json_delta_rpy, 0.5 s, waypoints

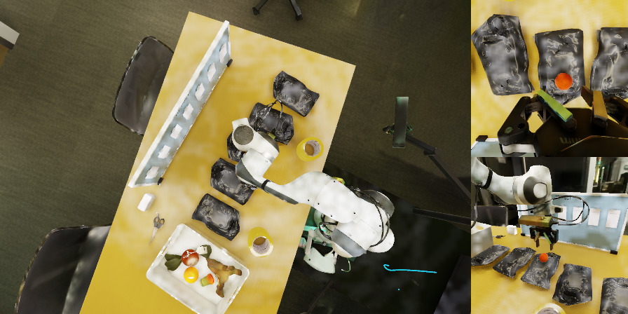R 551 -111 139, -4 -2 -100, 6 100 -3, 73. Camera 529 31 1432, 3 -6 -100, -89 -46 0

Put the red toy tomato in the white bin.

{"arm": {"position": {"x": 1.0, "y": 6.6, "z": -66.8}, "rotation": {"roll": 1.4, "pitch": -2.3, "yaw": -0.6}, "grip": 0.83}}
